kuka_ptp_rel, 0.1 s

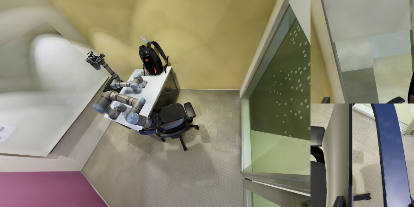R joints -93 -125 -62 -62 104 -33, 816 -389 263, 35 22 -91, 54 -84 0, 70. L joints -80 -8 -85 -95 85 10, -92 104 684, 99 9 -14, 7 -98 -16, 87. Camera 1160 -546 978, -56 37 -74, 82 39 -42

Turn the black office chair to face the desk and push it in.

R: PTP_REL {A1 0.25, A2 -0.15, A3 0.33, A4 -0.51, A5 0.38, A6 -1.17}
R: GRIP(69.2)
